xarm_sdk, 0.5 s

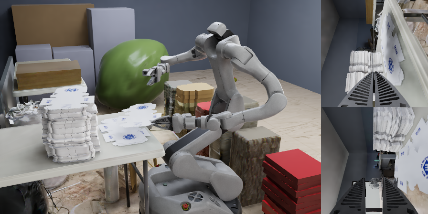R 352 -216 266, 58 81 0, 0 0 -100, 49. L 424 85 102, 83 -54 -11, -9 5 -99, 1. Camera 965 1687 814, -32 -88 -34, -94 34 0
right.set_servo_cartesian([351.5, -216.5, 266.0, -90.1, 0.2, -35.5])
right.set_gripper_position(345)
left.set_servo_cartesian([424.4, 85.1, 102.4, -96.1, -0.2, -123.2])
left.set_gripper_position(10)

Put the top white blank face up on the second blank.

right.set_servo_cartesian([351.9, -217.2, 265.7, -90.1, 0.2, -35.7])
right.set_gripper_position(357)
left.set_servo_cartesian([463.1, 73.4, 53.4, -94.8, 0.1, -102.6])
left.set_gripper_position(0)
